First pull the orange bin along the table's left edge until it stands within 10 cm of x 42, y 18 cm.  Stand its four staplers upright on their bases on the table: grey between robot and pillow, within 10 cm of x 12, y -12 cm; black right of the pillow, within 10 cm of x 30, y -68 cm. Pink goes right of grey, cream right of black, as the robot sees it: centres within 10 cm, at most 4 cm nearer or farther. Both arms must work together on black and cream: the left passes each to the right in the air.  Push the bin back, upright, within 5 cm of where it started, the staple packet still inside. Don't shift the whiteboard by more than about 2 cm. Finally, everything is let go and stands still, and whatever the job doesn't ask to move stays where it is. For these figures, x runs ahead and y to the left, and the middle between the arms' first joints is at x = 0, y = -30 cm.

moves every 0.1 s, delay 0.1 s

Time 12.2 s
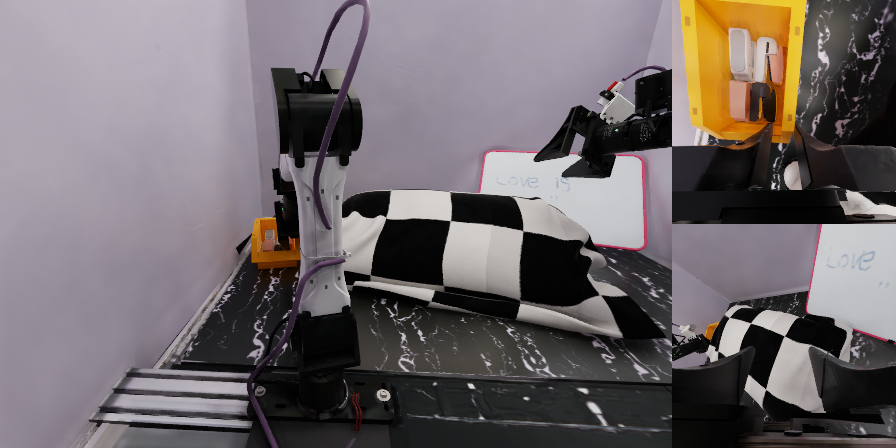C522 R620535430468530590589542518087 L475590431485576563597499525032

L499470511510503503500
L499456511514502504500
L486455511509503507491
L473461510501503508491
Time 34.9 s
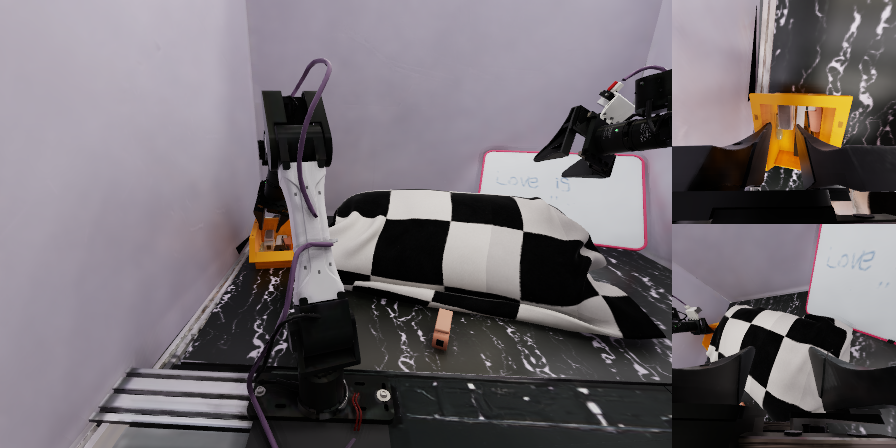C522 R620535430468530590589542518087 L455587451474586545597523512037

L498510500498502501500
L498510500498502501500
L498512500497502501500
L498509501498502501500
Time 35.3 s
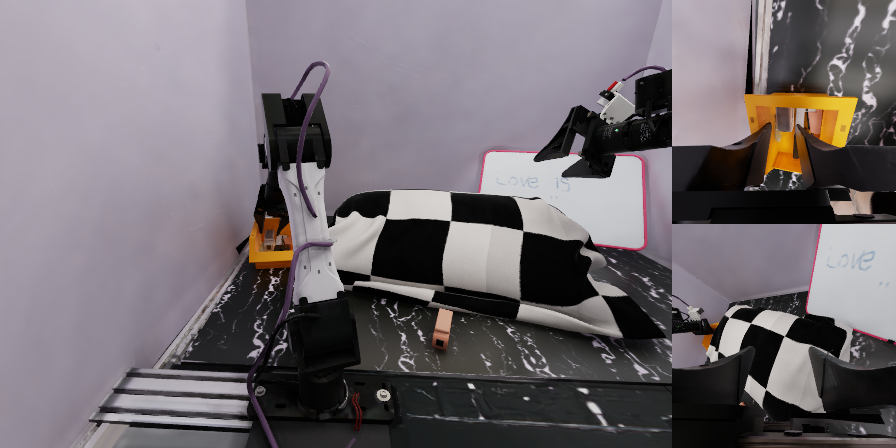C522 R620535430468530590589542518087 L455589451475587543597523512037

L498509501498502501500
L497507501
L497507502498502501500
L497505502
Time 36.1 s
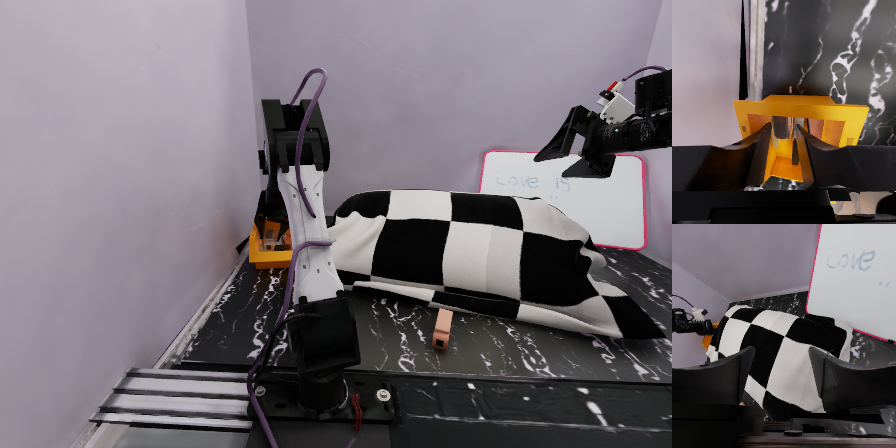C522 R620535430468530590589542518087 L455593451475588541597522511037

L498500499
L498500499
hold
hold
hold
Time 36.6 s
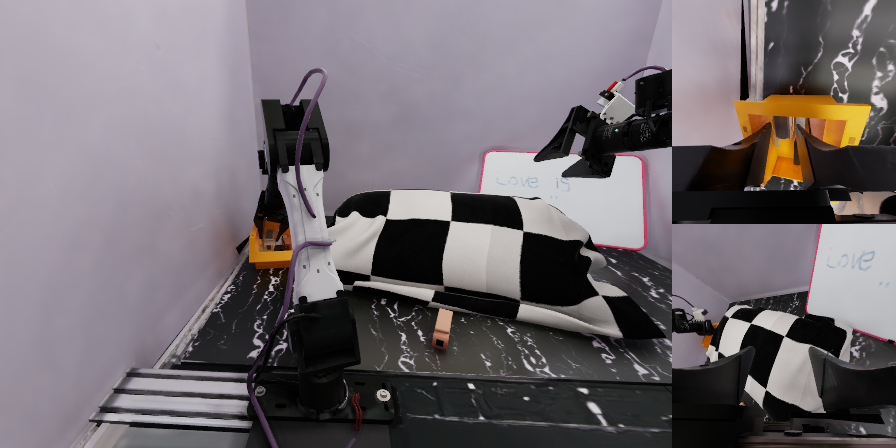C522 R620535430468530590589542518087 L454593451475588541597523509037

hold
hold
L500500500500500500463
L501500500500500500463
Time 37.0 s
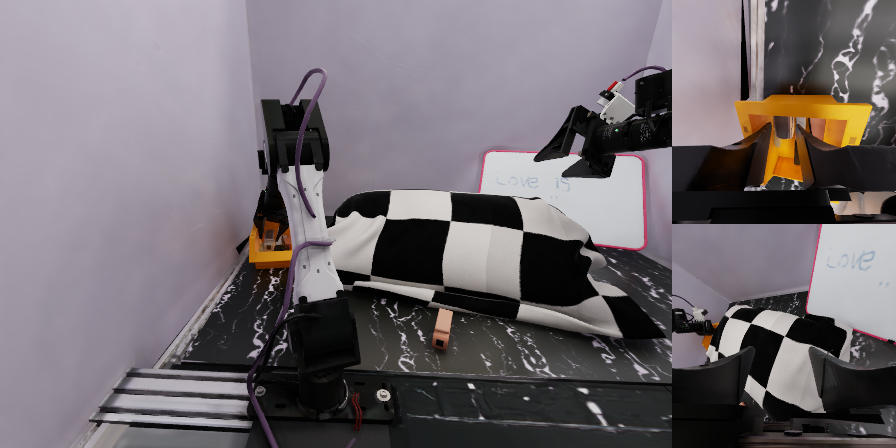C522 R620535430468530590589542518087 L454593451475588541597523509027

L501500500500500500474
L501500500500500500474
L501500500500500500474
L503489496502500500490
L504478493504500501490
L506459491508500502490
L507440489512500503490
L512427482515501504490
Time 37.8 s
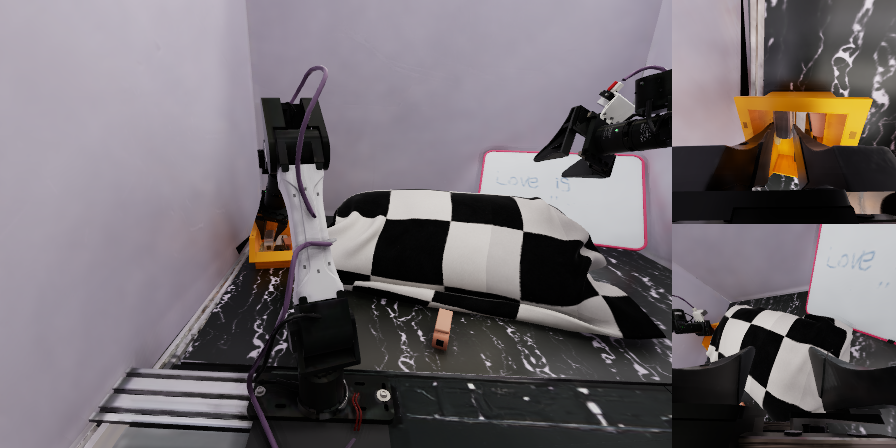C522 R620535430468530590589542518087 L455590449475587542597524509027

L517423476517502504490
L523445466512504501490
L525466463509505500490
L527484463505507498490
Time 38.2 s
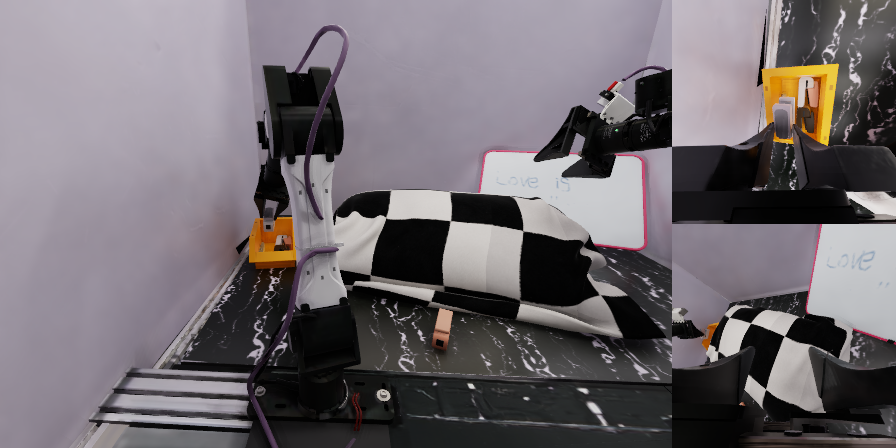C522 R620535430468530590589542518087 L459571439473581552596525511027

L522494474503506499490
L523492476504507499490
L524489474505508499490
L529489465505509499490
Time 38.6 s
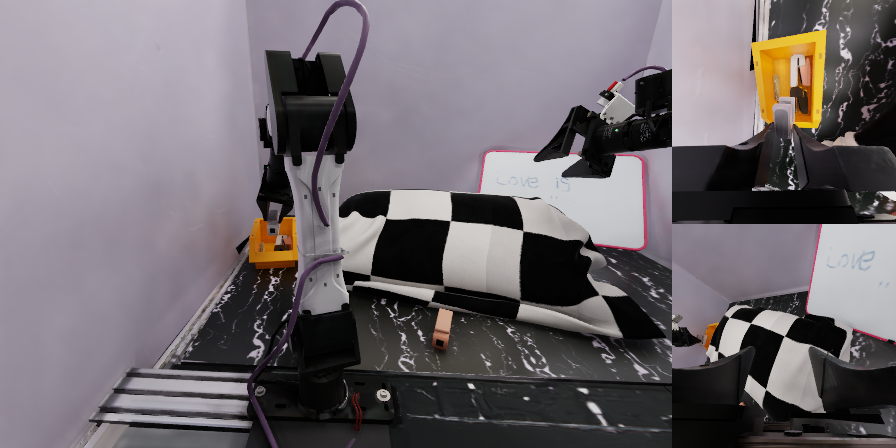C522 R620535430468530590589542518087 L463572429478583551597522507027

L524486474506507499490
L524486474506507499490
L526491472504508499490
L530498462502509498490
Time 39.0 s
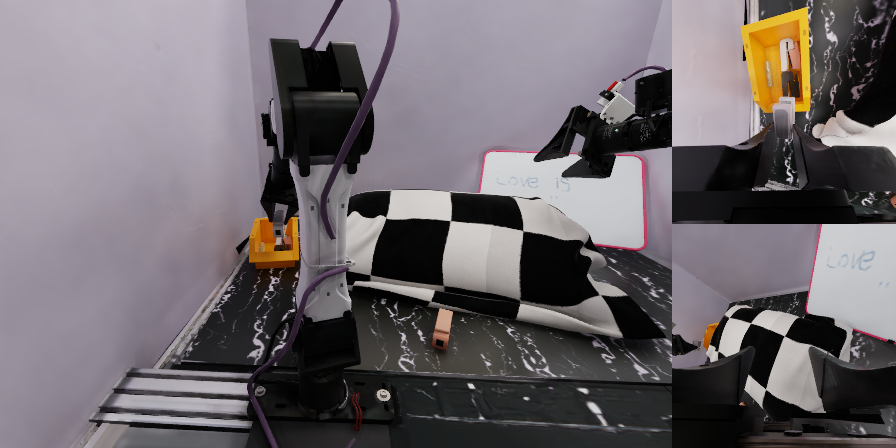C522 R620535430468530590589542518087 L469569420481581555598521503027

L526497470501508498490
L526495469502508498490
L527497468501508498490
L532503460500508497490
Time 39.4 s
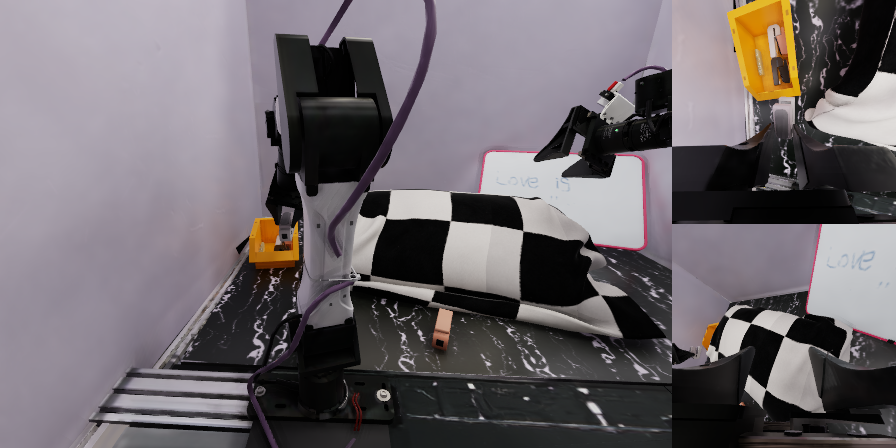C522 R620535430468530590589542518087 L474567410485580558598520498027

L528502467499507497490
L529502468500507497490
L530504468499508497490
L536508461498508496490
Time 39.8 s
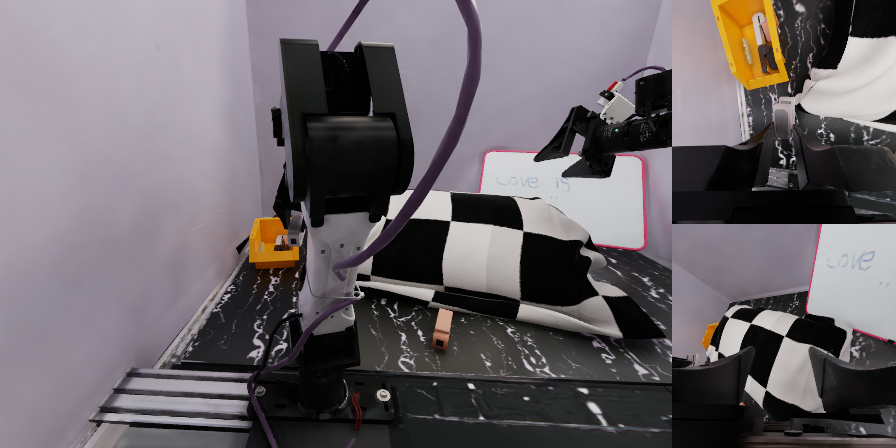C522 R620535430468530590589542518087 L481565401489580559598519492027

L530506468499507497490
L530506469499506496490
L532509469498505496490
L537512464497505495490
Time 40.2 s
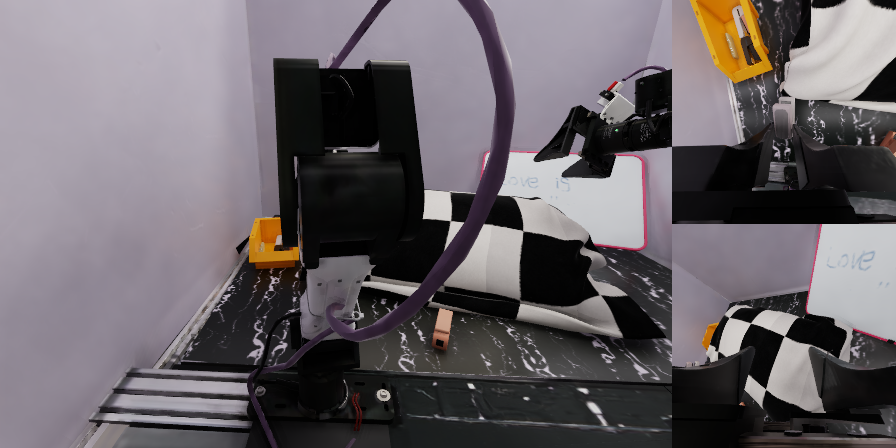C522 R620535430468530590589542518087 L489565392495580560597518485027

L530511470498504496490
L528510471498502496490
L529512472497501497490
L535514469497502497490
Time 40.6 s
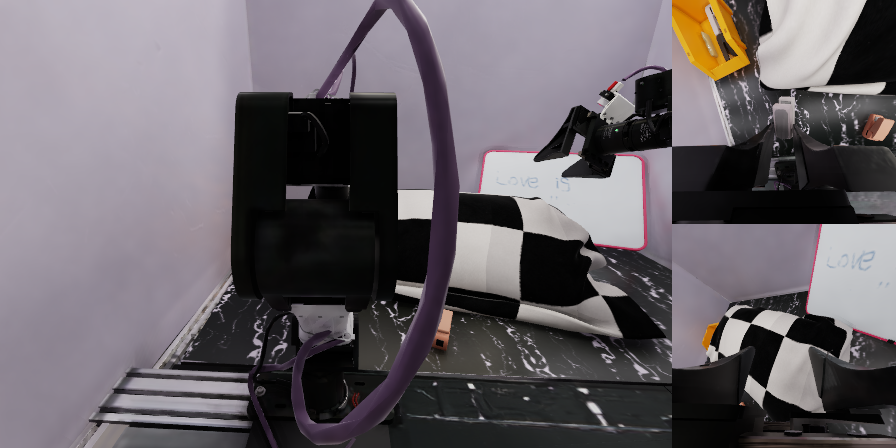C522 R620535430468530590589542518087 L499565384502579561596515477027

L528513474497501497490
L524513476498499498490
L525514477497497498490
L533516475498500498490
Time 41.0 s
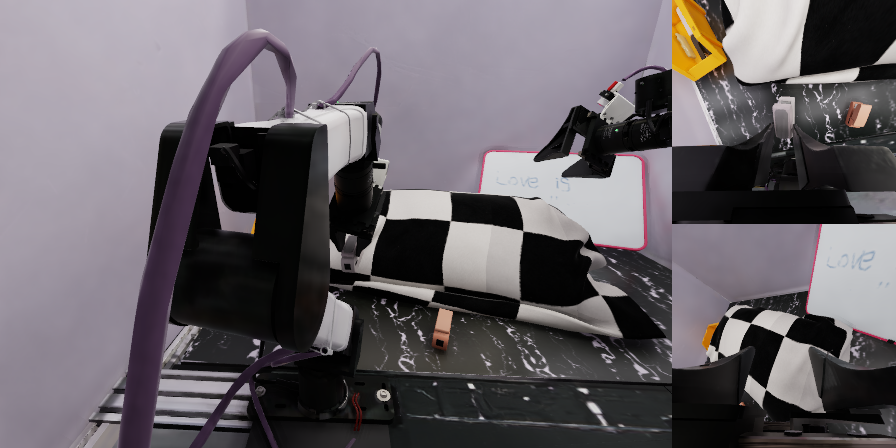C522 R620535430468530590589542518087 L510566377509580560594512469027

L526514479498499498490
L522513481499496498490
L522513482500494499490
L530515479500497499490
